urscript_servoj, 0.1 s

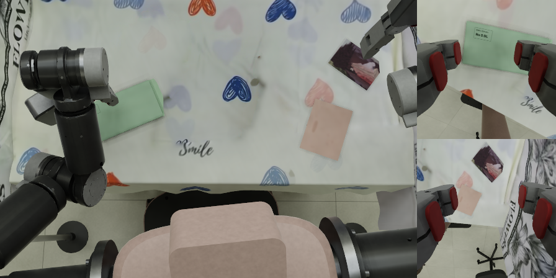R joints -8 96 -105 65 23 -145 -155, 417 -414 269, -1 -2 -100, 1 -100 2, 106. L joints -132 -118 -87 90 -153 128 -30, 395 268 93, 11 2 -99, 43 -90 3, 95. Camera 81 16 1173, 19 -2 -98, -11 -99 0
servoj([-0.1367, 1.6716, -1.8346, 1.1325, 0.4076, -2.5325, -2.7066]) # right
rq_move(0) # right
servoj([-2.3074, -2.0593, -1.5147, 1.5773, -2.6632, 2.2292, -0.5282]) # left
rq_move(26) # left

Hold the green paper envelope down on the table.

servoj([-2.3054, -2.0626, -1.5048, 1.5680, -2.6704, 2.2206, -0.5265]) # left
rq_move(39) # left
